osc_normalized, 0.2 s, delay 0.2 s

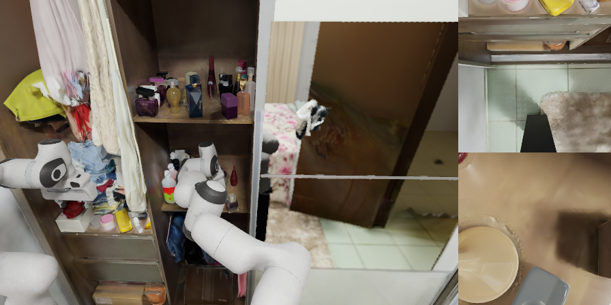R 707 -140 113, 9 -15 -98, -87 -49 0, 37. L 325 391 301, -2 0 -100, -1 -100 0, 78. Camera -440 -254 1005, 86 3 -51, 4 -100 0

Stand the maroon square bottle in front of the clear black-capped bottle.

[-0.167, -0.114, 0.020, -0.123, -0.070, -0.047, -0.46, 0.000, 0.000, 0.000, 0.000, 0.000, 0.000, -1.00]
